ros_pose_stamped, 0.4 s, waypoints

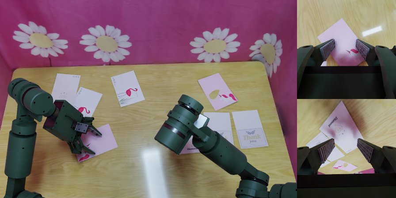R 380 -138 51, 20 -16 -97, 62 78 -1, 61. L 374 192 16, -14 -37 -92, -94 34 0, 59. Camera 54 36 929, 46 -4 -89, -10 -100 0
right_pose: {position: {x: 0.3802, y: -0.1381, z: 0.0511}, orientation: {x: 0.327, y: 0.936, z: -0.046, w: 0.121}}
right_gripper: {position: 0.0609}
left_pose: {position: {x: 0.3743, y: 0.1916, z: 0.0157}, orientation: {x: 0.565, y: -0.800, z: 0.116, w: 0.167}}
left_gripper: {position: 0.0591}

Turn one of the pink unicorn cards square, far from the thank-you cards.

right_pose: {position: {x: 0.3801, y: -0.1381, z: 0.0511}, orientation: {x: 0.326, y: 0.936, z: -0.045, w: 0.122}}
right_gripper: {position: 0.0596}
left_pose: {position: {x: 0.3668, y: 0.2156, z: 0.0154}, orientation: {x: 0.573, y: -0.794, z: 0.117, w: 0.169}}
left_gripper: {position: 0.0599}
